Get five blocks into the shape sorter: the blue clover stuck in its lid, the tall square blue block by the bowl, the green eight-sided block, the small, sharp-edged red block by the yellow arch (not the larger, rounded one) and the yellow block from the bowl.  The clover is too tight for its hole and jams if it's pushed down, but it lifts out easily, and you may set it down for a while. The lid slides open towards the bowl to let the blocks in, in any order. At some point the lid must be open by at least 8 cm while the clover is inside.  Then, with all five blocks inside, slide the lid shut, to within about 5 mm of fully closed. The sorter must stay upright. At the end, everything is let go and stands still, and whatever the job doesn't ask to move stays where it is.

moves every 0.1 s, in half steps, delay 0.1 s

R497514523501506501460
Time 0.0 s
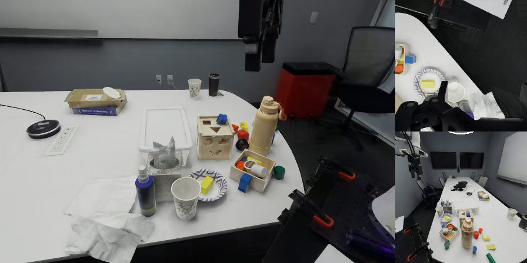C534 R525529337511598483450490414088e629440309

R495530547501512501460
R493544571504518502460
R492554588504524502460
R492556590506524500460
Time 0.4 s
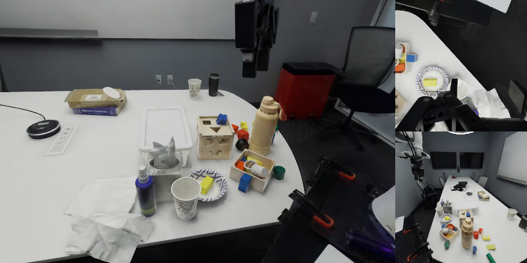C534 R524531340509598483447490416066e628440310

R492556590506524500460
R491556589507524499460
R490556590507526499461
R493540568507520499471
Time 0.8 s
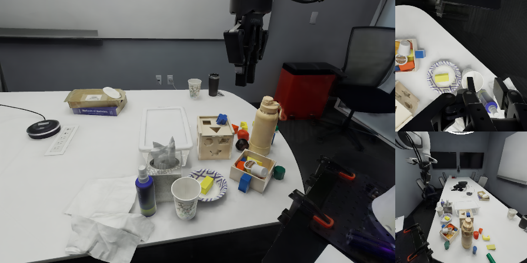C534 R523541355505598483437490423025e622439313

R493540568506520500479
R491540572506520500488
R491546583507522499500
R496536568506518497500
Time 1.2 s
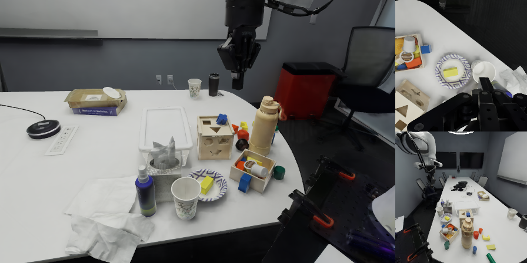C534 R522547364503599485430491429000e617438317

R493540571506518497500
R488540575507520499500
R485544586507522499500
R487532570504518499500
